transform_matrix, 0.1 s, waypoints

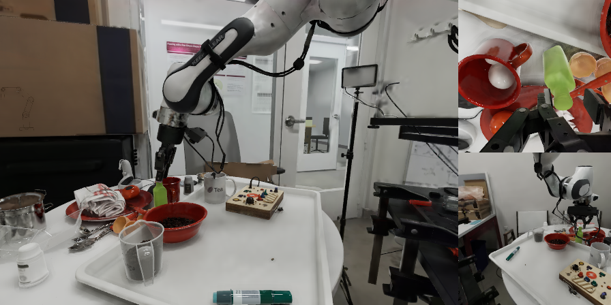R 796 -46 124, 22 9 -97, -37 93 0, 38. Camera 335 482 322, 40 -90 -18, -92 -40 1
matrix: -0.903 -0.372 0.215 0.796 -0.361 0.928 0.089 -0.046 -0.233 0.003 -0.972 0.124; gripper: 0.038

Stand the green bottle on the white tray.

matrix: -0.900 -0.377 0.218 0.801 -0.367 0.926 0.086 -0.046 -0.234 -0.002 -0.972 0.116
